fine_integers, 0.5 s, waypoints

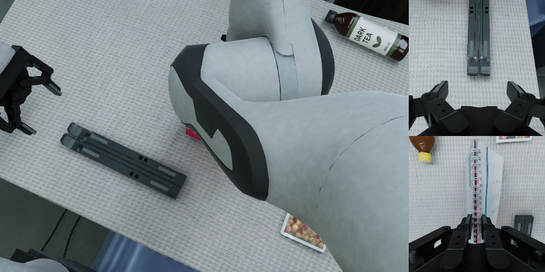R 453 34 191, 0 1 -100, -100 4 0, 13. L 314 398 100, -1 -46 -89, -100 3 -1, 85. Camera 128 -34 885, 32 14 -94, 41 -91 0
45315,3394,19120,-21785,22571,95,1326,31365,39780,9977,19296,-19836,4737,8493

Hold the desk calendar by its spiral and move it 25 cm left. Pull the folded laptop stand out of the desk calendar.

45543,6525,18990,-21761,22608,46,19,31214,39688,9727,19275,-19828,4664,8468
